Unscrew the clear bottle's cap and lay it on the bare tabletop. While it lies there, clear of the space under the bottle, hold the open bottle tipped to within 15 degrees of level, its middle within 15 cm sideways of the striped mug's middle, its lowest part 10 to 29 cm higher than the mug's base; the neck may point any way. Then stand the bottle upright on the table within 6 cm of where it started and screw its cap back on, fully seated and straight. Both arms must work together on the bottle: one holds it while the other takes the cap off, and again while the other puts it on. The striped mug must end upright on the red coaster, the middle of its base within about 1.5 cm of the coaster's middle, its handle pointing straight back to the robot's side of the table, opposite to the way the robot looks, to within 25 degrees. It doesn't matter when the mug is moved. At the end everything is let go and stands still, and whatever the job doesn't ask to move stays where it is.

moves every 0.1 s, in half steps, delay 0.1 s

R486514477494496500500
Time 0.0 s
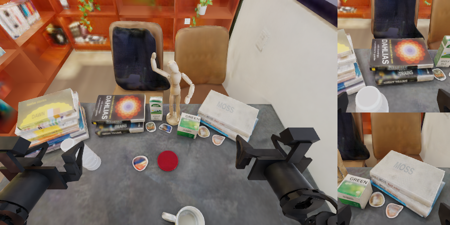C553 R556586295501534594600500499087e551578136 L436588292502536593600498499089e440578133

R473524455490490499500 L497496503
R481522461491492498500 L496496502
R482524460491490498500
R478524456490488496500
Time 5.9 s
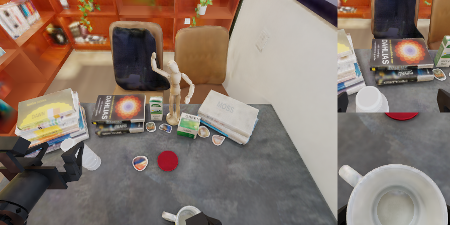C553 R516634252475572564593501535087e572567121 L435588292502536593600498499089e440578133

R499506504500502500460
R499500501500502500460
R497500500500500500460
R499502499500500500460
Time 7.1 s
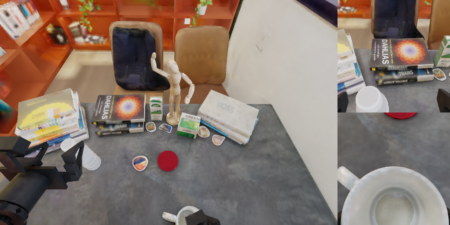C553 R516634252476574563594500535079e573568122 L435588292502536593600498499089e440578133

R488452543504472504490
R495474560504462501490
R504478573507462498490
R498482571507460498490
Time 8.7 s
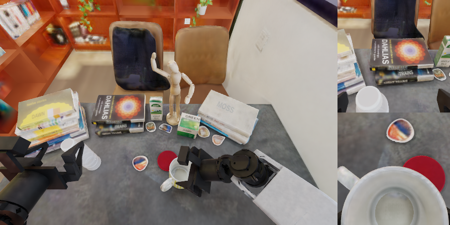C553 R511627287434573517528502596079e608570189 L435588292502536593600498499089e440578133

R506490551503468503490
R503490538501474501490
R508484551506482500490
R504484541504480501490
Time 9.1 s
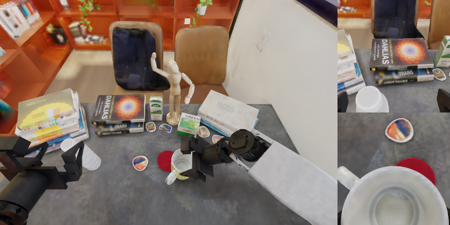C553 R513628294432573506511502599079e608568201 L435588292502536593600498499089e440578133

R503490532501478501490
R499490528503482503490
R495486520502490504490
R494488516502492504490
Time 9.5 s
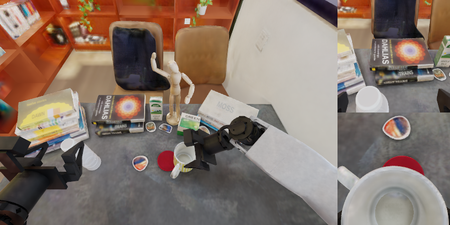C553 R515628299432573498499501600079e607566209 L435588292502536593600498499089e440578133

R495490512500488503490
R497492516500488503490
R496488523501488501490
R495486520503490503490
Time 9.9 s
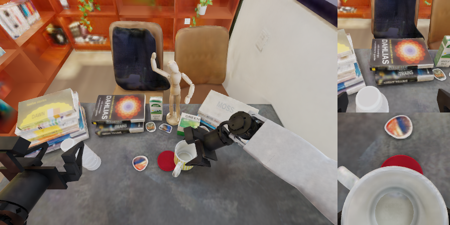C553 R516629301432573493492502600079e606566212 L435588292502536593600498499089e440578133

R492486512501492501490
R490488505
R492492500
R493492499
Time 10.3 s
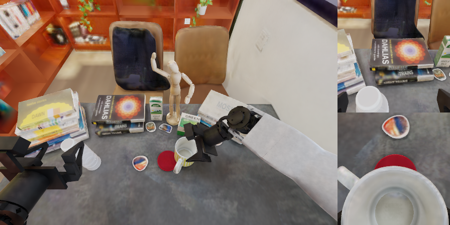C553 R516628303432573492489501599079e605565215 L435588292502536593600498499089e440578133

R494490500
R494492500
R496492502
R496494502
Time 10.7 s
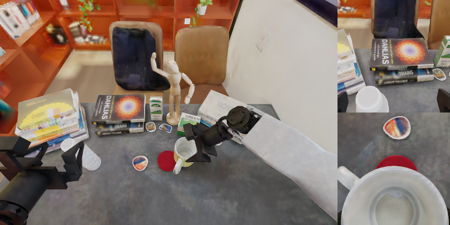C553 R515628303432573491489501599079e605565215 L435588292502536593600498499089e440578133

R499496501
hold
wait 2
R490504499500492500490
R477506498500484500490
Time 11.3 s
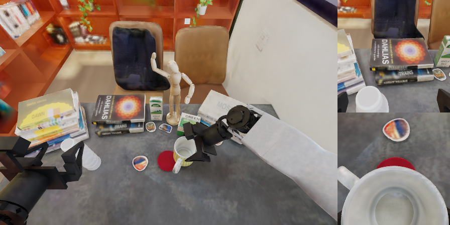C553 R515627303432573491487501599079e604565216 L435588292502536593600498499089e440578133

R462510498500476500490
R452510500501470501490
R448512501501468501490
R452510505500472500490
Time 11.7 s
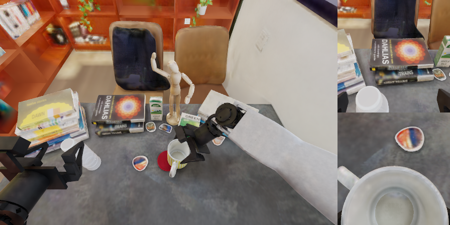C553 R508629301434572478470501595079e598566222 L435588292502536593600498499089e440578133

R468504506500482500490
R475506504500486500490
R483514501501486499490
R486518498500488497490
